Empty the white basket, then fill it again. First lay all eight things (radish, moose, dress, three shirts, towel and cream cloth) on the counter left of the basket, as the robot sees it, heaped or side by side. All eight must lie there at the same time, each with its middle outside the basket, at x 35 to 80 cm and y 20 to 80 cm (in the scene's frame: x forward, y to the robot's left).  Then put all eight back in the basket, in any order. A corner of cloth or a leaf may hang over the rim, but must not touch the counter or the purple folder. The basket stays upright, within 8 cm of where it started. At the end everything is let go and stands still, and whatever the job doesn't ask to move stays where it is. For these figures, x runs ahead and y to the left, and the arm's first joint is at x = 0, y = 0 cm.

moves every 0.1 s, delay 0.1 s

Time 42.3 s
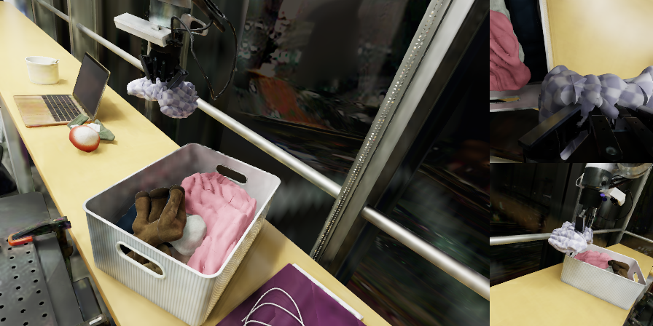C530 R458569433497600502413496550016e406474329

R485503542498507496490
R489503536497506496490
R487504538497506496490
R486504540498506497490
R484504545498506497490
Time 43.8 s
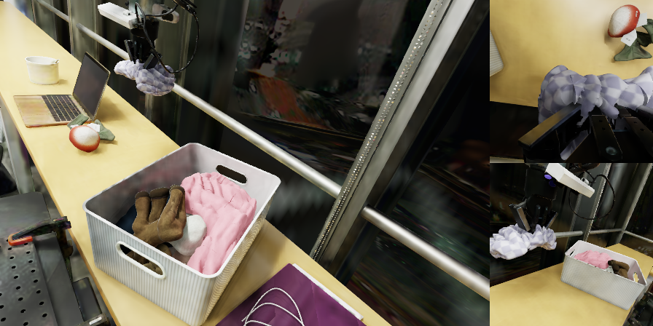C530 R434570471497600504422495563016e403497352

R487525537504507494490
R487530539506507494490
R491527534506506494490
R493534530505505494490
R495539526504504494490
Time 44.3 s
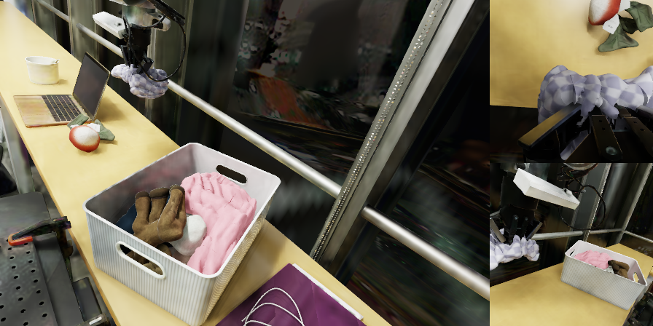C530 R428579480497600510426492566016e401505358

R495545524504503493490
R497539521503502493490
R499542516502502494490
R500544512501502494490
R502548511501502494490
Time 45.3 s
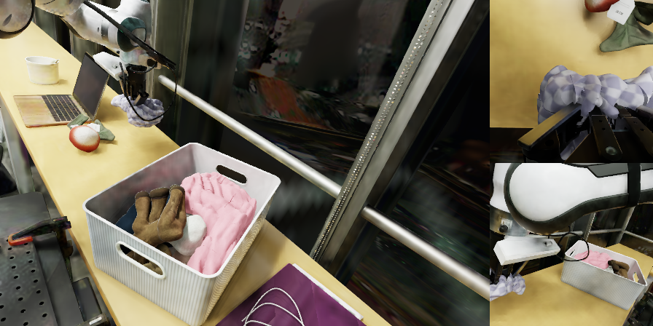C530 R426608485498599512427490567016e401518362

R501544508502501493490
R501545509502501493490
R501546508502501494490
R501544507502501494490
R502539508503501493490
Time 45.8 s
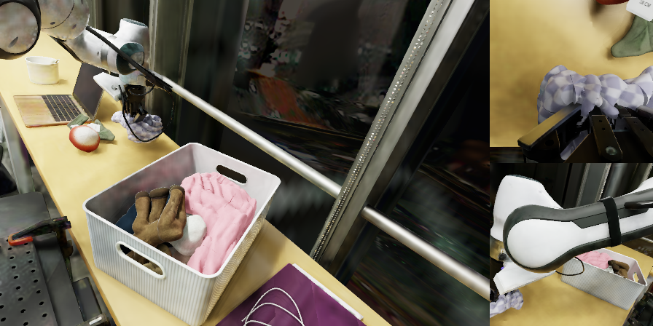C530 R426623485498599513427490567016e401525364

R502532508503501493490
R501527508503501493490
R500519507502501494526
R501515505501500494526
R503514503500500494526
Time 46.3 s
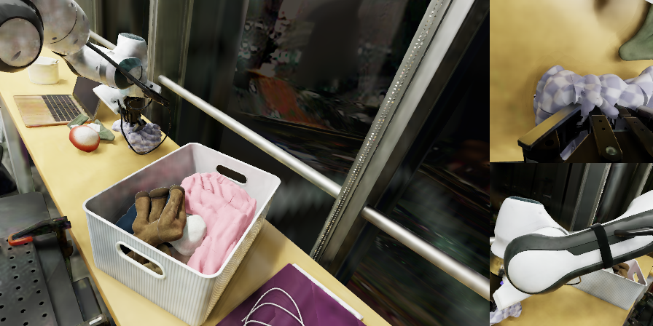C530 R425630486499599515427489568025e401529365

R503512504500500494517
R502509505500500494508
R501509505500500494500
R500508504500501495500
R498507503500501497500
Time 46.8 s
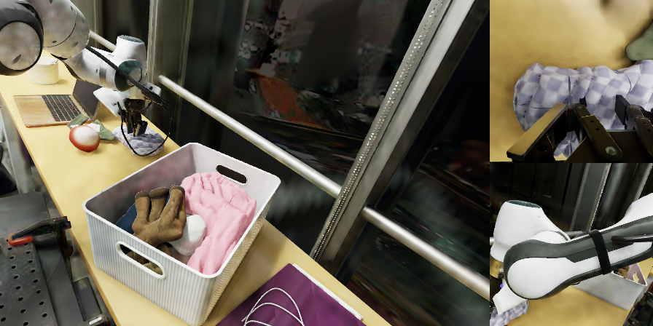C530 R426632486502599515427492567042e400531365

R499504502
R501500501
R503498500
R503498499
R501487499
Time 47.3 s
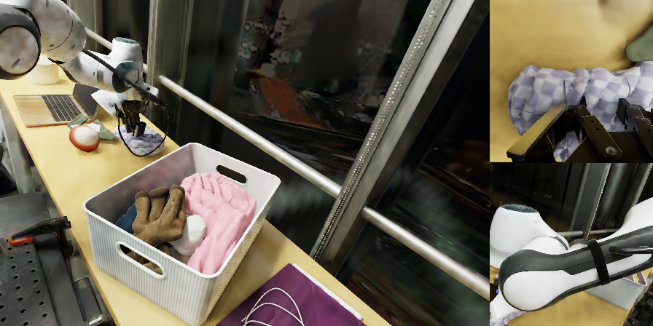C530 R426633487505599515427493568042e399533365

R500477498499500501500
R501457495497500501500
R502441490494500502500
R508432476490499503500
R514431465487499504500
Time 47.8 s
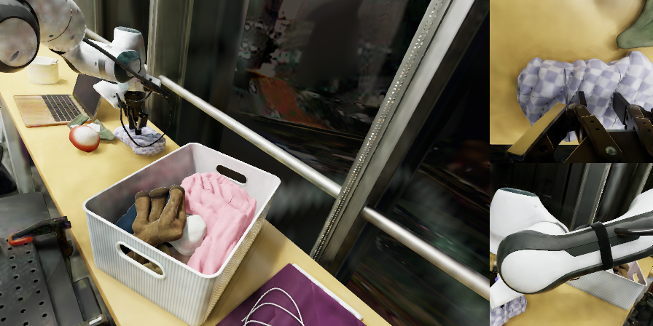C530 R428620488505599514427494569042e400528364

R519436455486499505500
R521442449487498505500
R520447447491497505500
R517451445494497505500
R509458447495497505500
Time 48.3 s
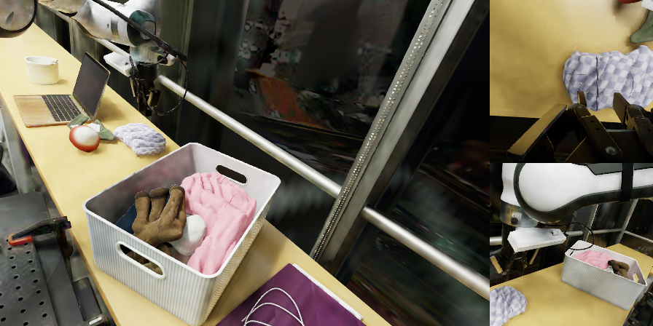C530 R441598476505600503429501570042e403514360

R502463449496497505500
R492476460496496505500
R486488470497496505500
R482496478498496505500
R483501483498497505500
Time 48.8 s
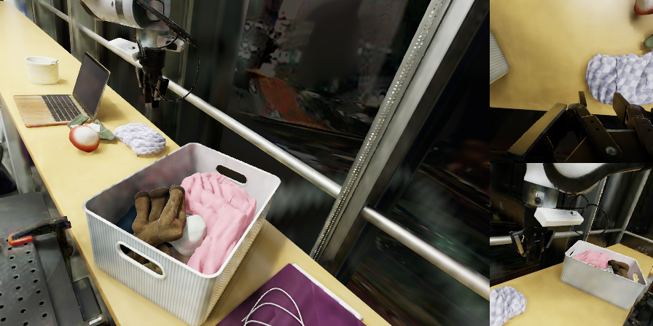C530 R445589467505600501429503570042e405501354

R485501487499497505500
R486499489500497505500
R488499490500497504500
R491501489499498504500
R494505490498499503500
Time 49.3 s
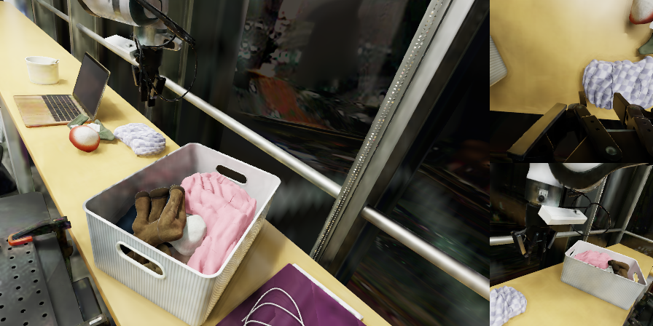C530 R442587465502600501427500568042e404498353

R497508493
R499508497
R500506500
R500502502
R501500504
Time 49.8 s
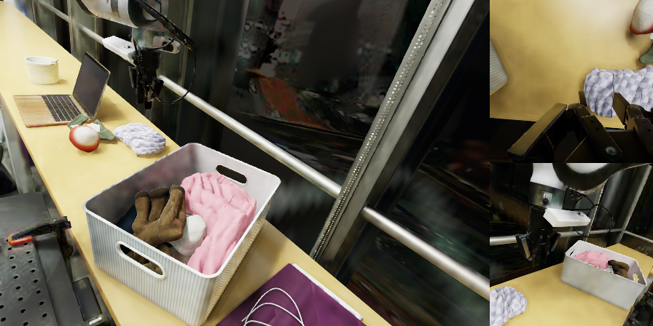C530 R441589463500600499427500568042e405496352

R501500504
R501500504
R501500504
R501500503
R501500503
R501501503
R501501503
R501502502
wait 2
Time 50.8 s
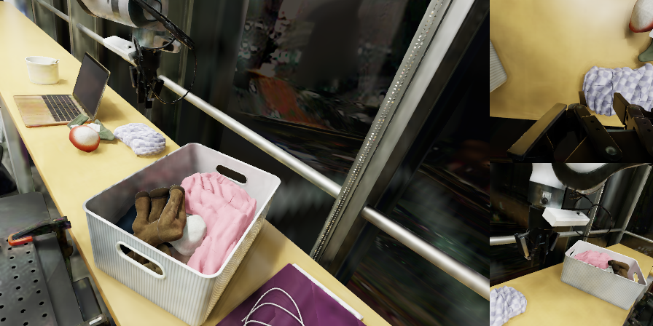C530 R441589464500600500427500568042e405497352

hold
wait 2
R499499499
R499499498
R499499498
R507499488499499500519
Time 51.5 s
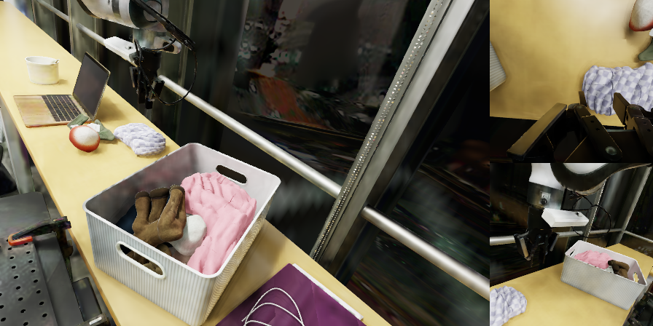C530 R441589464500600500427500568042e405497352

R515499478499498500519
R524499466499497500516
R530499457500496499507
R532497452501495499500
R522496459501496499500
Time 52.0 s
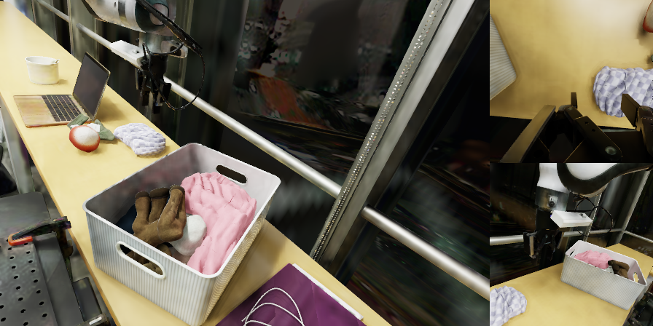C530 R450590457500600499425500566061e407494349

R519495458500495499500
R519495457501495500500
R522496454501495500500
R518497460501496500500
R520497459501496499500
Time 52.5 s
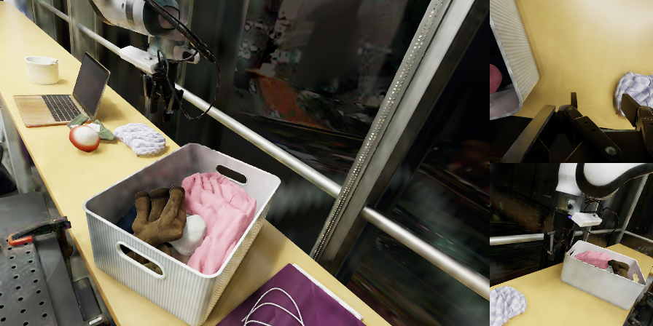C530 R459590445499600499422500563061e410488342

R520497458501495499500
R523497455502495499500
R519497461502496499500
R520497459502496499500
R521497457501495499500
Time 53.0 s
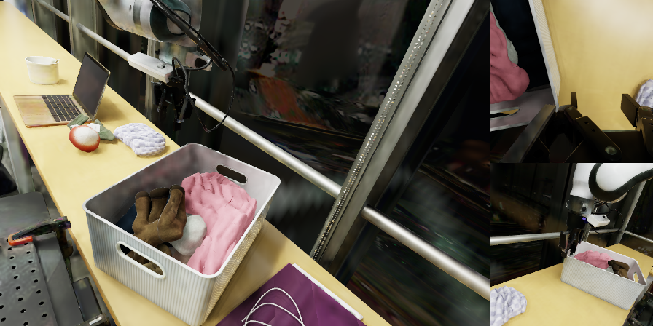C530 R468590433500600499420500560061e412483336

R523497454501495499500
R518497461501496500500
R519497460502496500500
R520497459502495499500
R523497456502495499500
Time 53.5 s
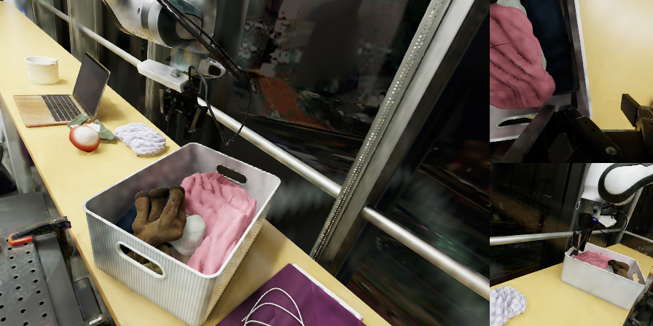C530 R477590421499600499417500556061e414479330

R518497462502496499500
R519495461502496499500
R520494460502495499500
R523493457502495499500
R518494463502496499500
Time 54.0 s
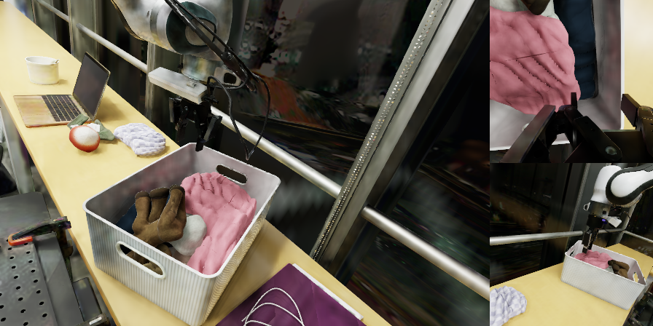C530 R487589409499600499415500552061e416477325

R518489463502496499500
R518485463501495499500
R520480460501495499500
R514483466501496499500
R517474459501495500500
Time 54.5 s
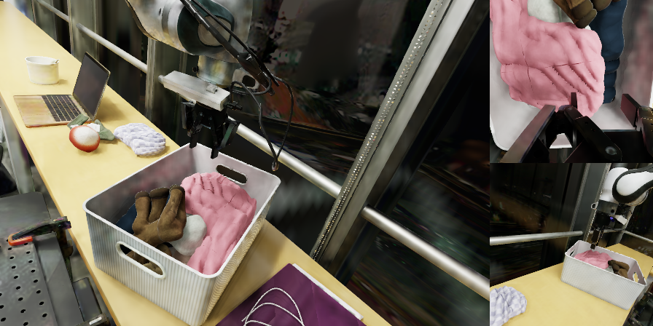C530 R497585398500600500412500548061e416474320

R521466453500494500500
R521463452500494500500
R520464455501495500500
R511475470501496500500
R502486482
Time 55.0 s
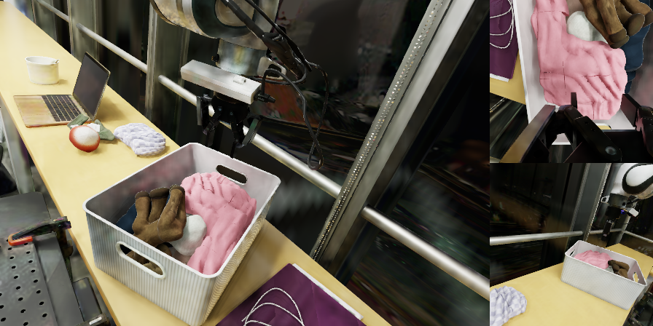C530 R506574384500600500410500544061e415471315

R497494491
R495498495
R495499495
R495499495
R495499495
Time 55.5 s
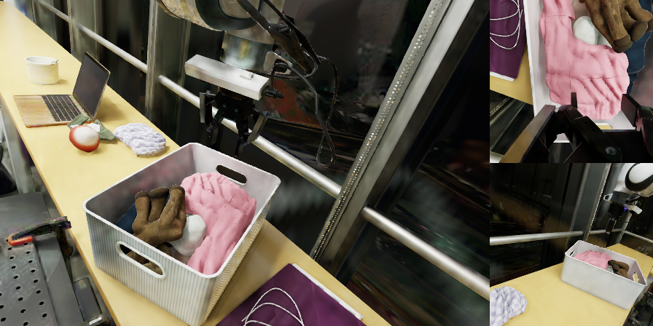C530 R506573383500600500409500542061e415470313

R496499495
R497498495
R498498496
R500499497
hold
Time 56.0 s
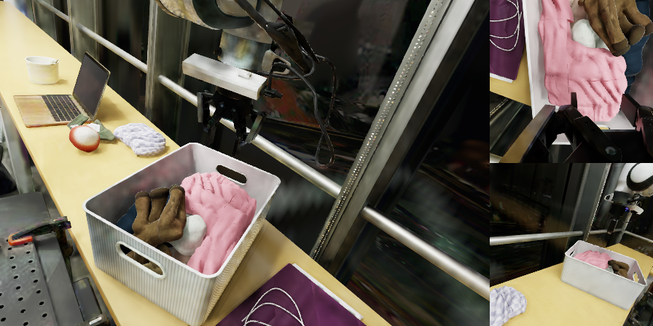C530 R505572382500600500409500542061e414469312

hold
R501501502
R502501502
R502501502
R502501502
R502501502
R501501502
R501501502
hold
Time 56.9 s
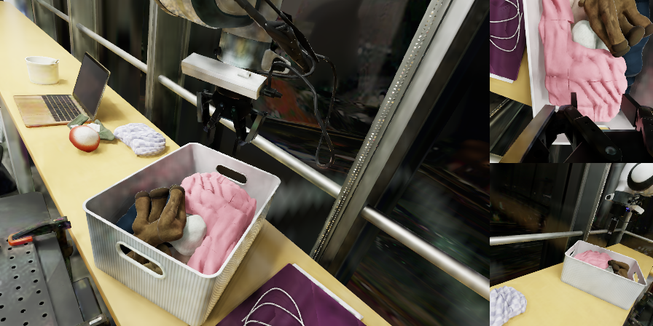C530 R505572382500600501409500542061e414470313

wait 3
R503513502
R505525504500498500500
R507539505
R508547506499496500500
R509550506499496500500
R507536505499497500500
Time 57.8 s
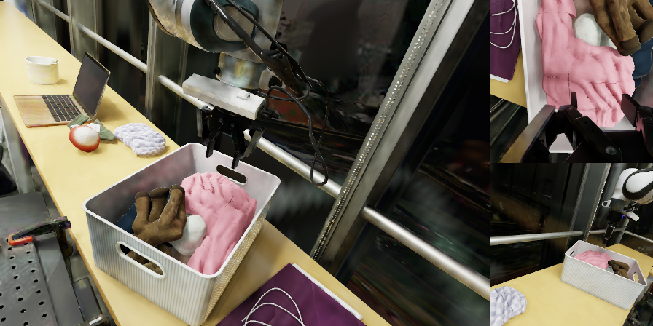C530 R506585384500600501408500540061e418473315

R506535503
R506535502
R505539502
R504541501
R503541500
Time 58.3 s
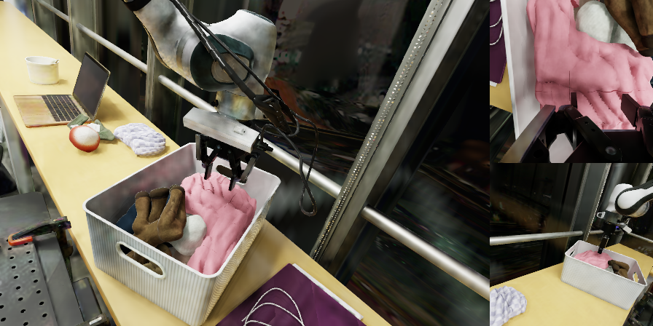C530 R507599385500600501408499539061e423478319

R503534499
R503527499
R503521499
R503519499
R503512499
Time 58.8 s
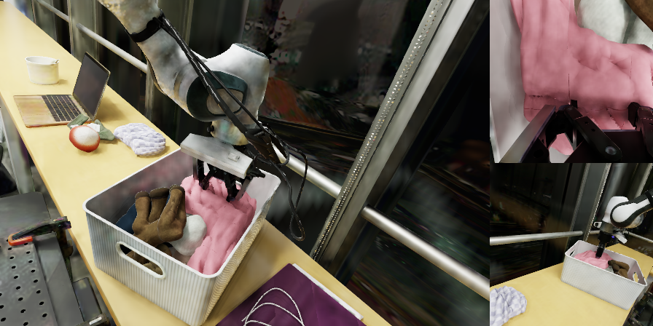C530 R507611385499600501408499539061e427483321

R503507499
R503502499499498499460
R503500500499498499460
R503499499499498499460
R502499500499499499460
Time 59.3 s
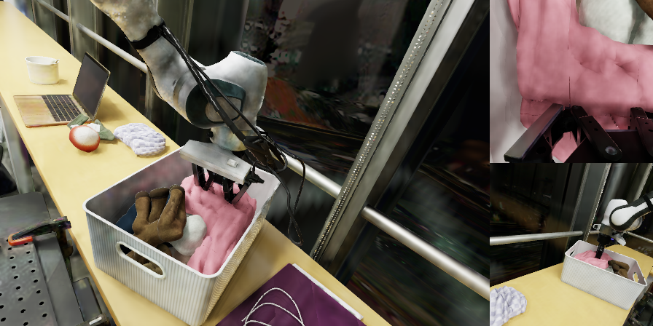C530 R507613384500600501408499538039e428484322

R502499500499500500461
R501499501499500500471
R501499501500500500480
R500500500500500500487
R500500500500501501488
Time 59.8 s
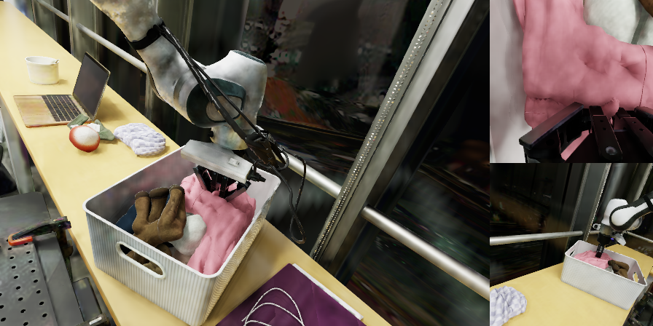C530 R508613384501600500407500537013e428484322

R500500500500501501488
hold
hold
hold
hold
R499492500
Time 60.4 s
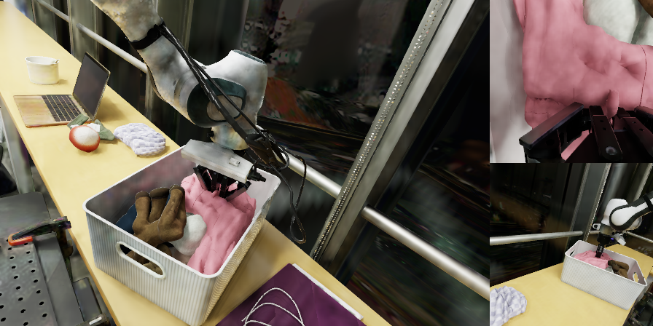C530 R508612384500600500407500537013e427484322

R499483500
R499466500
R498451500
R497434499
R495423499
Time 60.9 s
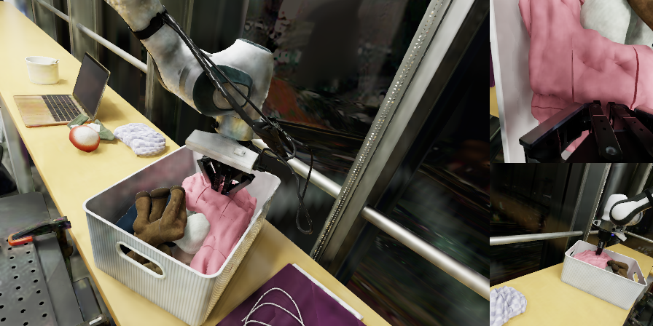C530 R509603385500600499407500538013e425481320

R494418499
R493416499
R493418499
R493420500
R493423500
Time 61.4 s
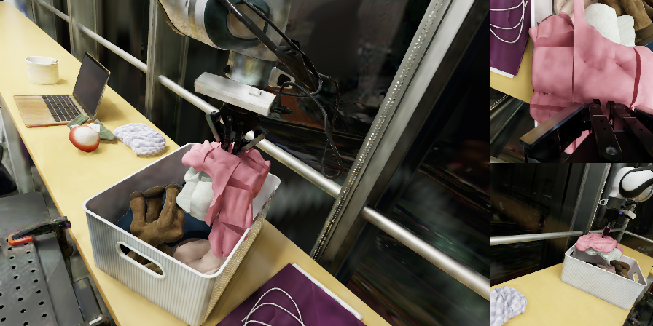C530 R510574384501600499407501538013e418473315

R492425501
R493436502
R493446503
R494467504
R494483505
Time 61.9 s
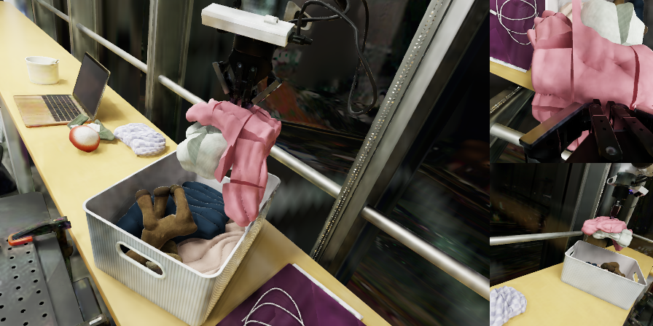C530 R509550383501600498408502538013e414469312

R494494505
R494498505
R494499505
R496499504
R497499502
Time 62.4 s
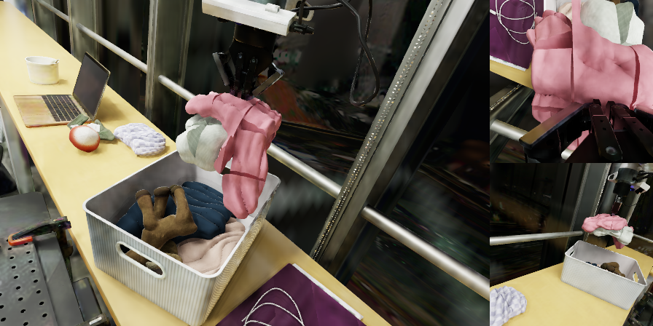C530 R508549385500600500408500538013e413469312

hold
hold
hold
hold
hold
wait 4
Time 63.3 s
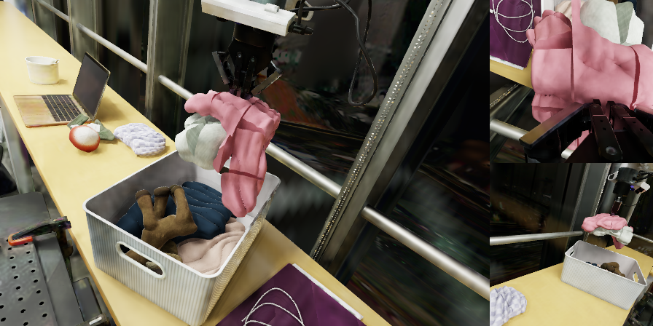C530 R508549385500600501408499538012e413469312

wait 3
R491500508
R483500518500501500490
R474500528500502499490
R468500535499504499490
R466500538499505499490
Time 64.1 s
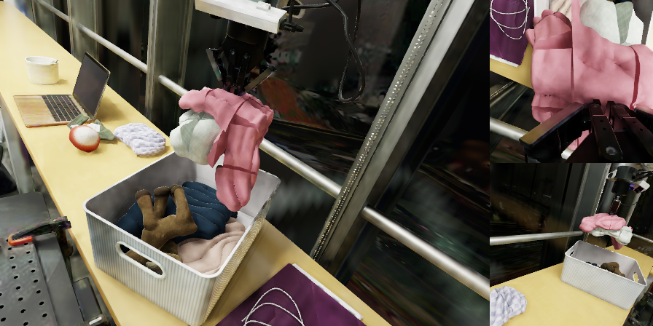C530 R502549391499600501407498537012e412469313

R476500527499505499490
R478500525499505498490
R479500525499505498490
R475501530499506498490
R480501525499505498490
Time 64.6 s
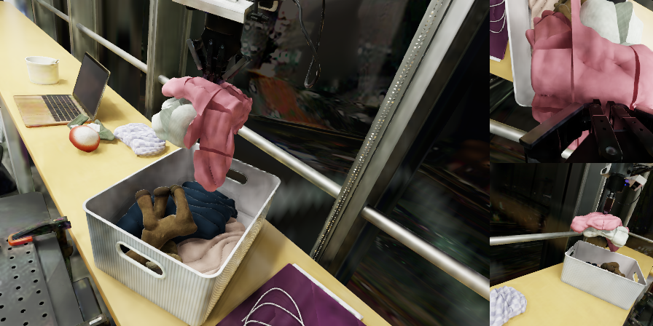C530 R491549403498600501408498540012e409469316

R479501527499505498490
R479501529498505498490
R476501533498505498490
R483501528498505497490
R483502530498505497490
